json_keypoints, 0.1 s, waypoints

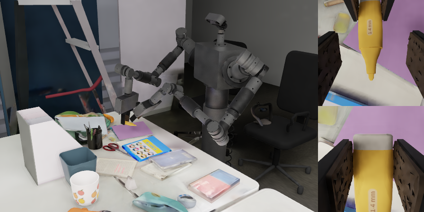R 512 -54 107, 9 -13 -99, -82 -58 0, 27. L 466 5 146, 40 -58 -71, -82 -57 0, 46. Camera 934 1675 846, -32 -88 -34, -94 34 0
{"right": {"points": [500.4, -38.5, 225.9, 530.7, -40.4, 107.4, 492.6, -67.4, 107.3]}, "left": {"points": [417.6, 74.2, 230.9, 438.9, -14.0, 145.6, 493.3, 23.8, 145.8]}}

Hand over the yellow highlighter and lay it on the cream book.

{"right": {"points": [500.6, -39.2, 227.0, 528.8, -42.8, 108.6, 495.0, -66.7, 108.5]}, "left": {"points": [417.7, 74.1, 231.0, 439.0, -14.1, 145.8, 493.4, 24.0, 145.8]}}
